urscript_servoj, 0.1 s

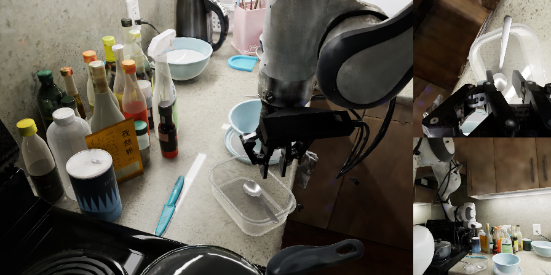R joints 23 9 -6 -127 2 137 67, 517 165 128, -1 0 -100, 76 65 -1, 32. Camera 364 658 593, 41 -68 -61, -85 -52 0
servoj([0.4072, 0.1645, -0.0981, -2.2244, 0.0288, 2.3916, 1.1684])
rq_move(163)

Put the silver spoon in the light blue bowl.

servoj([0.4121, 0.1956, -0.0913, -2.2042, 0.0357, 2.4159, 1.1674])
rq_move(164)
